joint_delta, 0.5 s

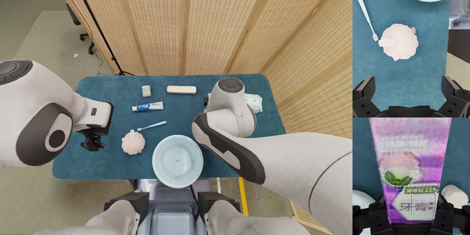R joints 19 -9 -10 -150 -5 136 -31, 399 -188 159, -7 -4 -100, -2 -100 4, 50. L joints 0 -39 -1 -152 0 112 45, 332 245 309, -2 1 -100, -100 2 2, 85. Camera 189 -21 803, 39 0 -92, 0 -100 0

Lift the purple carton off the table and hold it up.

R493394540415603510821460 L474495495466436526471500
